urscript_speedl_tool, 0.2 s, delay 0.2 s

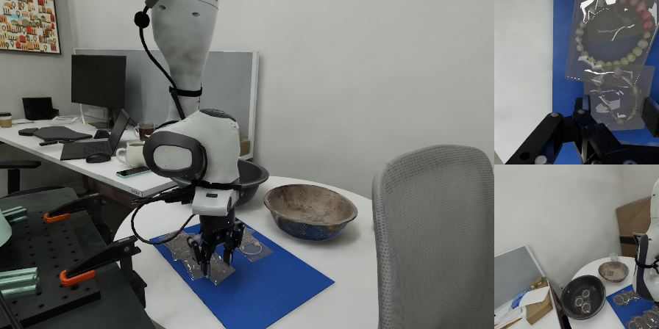R -45 420 563, 2 100 0, 76 -1 65, 54. Camera 447, 2 30 95, 100 -5 0

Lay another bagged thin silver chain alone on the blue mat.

speedl(in_tool([-0.158, 0.203, 0.038, 0.00, 0.00, 0.00]), a=5)
rq_move(214)
